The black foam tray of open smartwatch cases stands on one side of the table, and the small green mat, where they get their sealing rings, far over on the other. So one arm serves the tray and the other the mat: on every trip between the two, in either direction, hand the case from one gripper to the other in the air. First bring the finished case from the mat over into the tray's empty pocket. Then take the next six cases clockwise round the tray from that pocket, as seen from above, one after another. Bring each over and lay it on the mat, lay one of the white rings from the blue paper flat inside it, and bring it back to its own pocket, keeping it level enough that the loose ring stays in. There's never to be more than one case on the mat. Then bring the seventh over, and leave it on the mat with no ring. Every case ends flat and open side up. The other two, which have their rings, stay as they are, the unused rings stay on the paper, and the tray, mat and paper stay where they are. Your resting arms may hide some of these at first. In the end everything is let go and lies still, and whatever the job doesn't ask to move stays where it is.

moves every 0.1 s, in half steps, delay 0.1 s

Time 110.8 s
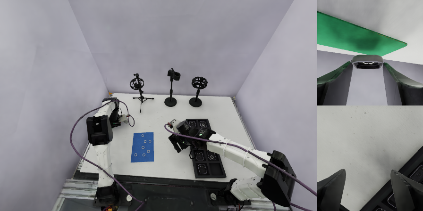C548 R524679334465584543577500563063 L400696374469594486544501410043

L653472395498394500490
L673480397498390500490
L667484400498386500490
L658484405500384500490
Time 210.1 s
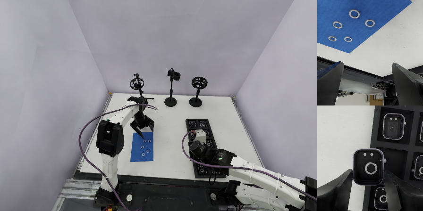C548 R550682323494571570600501507043 L476685353511598486577501563070

R542532500504516500490 L485478493
R527540505502506498490 L485478493
R515528513504506500490 L485480493
R510518517506504501490 L487486495
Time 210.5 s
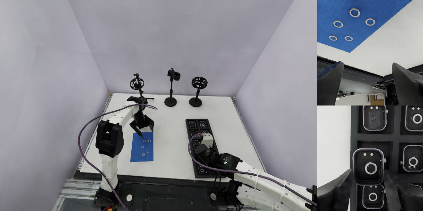C548 R556689321500572569600499501043 L476683353511599487578499563070

R505510514 L489494495
R507510509504502502490 L494504497
R505506506 L498506498
R503502506502502502490 L500506500
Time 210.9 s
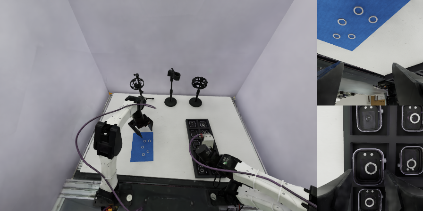C548 R557691322501572569600498500043 L474682352510599488578500563070

R501500506 L502504502
R501498506 L502504502
R500498504 L502504502
R498498504 L502504502
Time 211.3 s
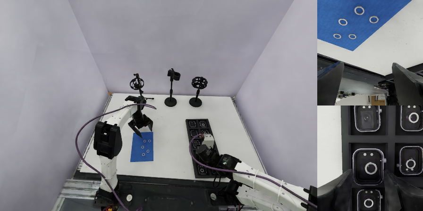C548 R558691322502572569600498499043 L474682352510599488578500563070

R498498504 L502504502
R498498504 L502504502
R498498504 L502504502
L502504502
L502504502
L502504502
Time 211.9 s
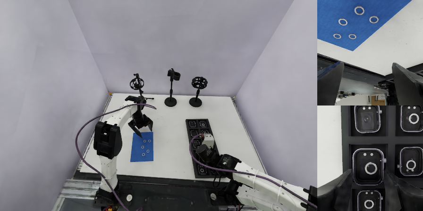C548 R558691323501572570600499499043 L474682352510599488578500563070

L502504502
hold
hold
hold
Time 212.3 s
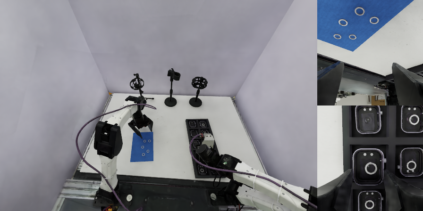C548 R557691323501571570600499499043 L474682352510599487578500563070

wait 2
R495510507502498502490
R489520513505498506490
R497528508502500502490
R504532500498500498490
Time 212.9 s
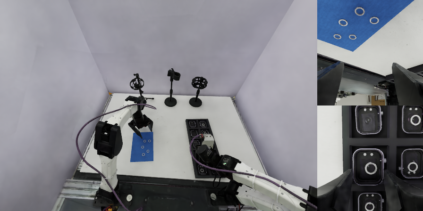C548 R558693323500571571600500499043 L474682352510599487578500563070

R502520500
R502510500
R498504502
hold
